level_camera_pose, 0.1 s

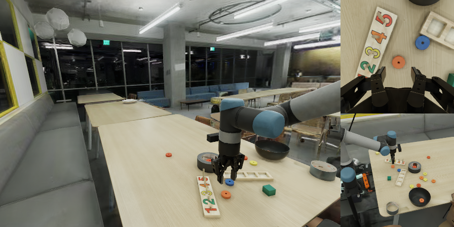R 206 395 560, -1 100 0, 94 1 35, 50. Camera 477, -1 24 97, 100 3 0
R552599390499600500594501535050

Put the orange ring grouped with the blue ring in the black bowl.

R552603390499600500594501535050
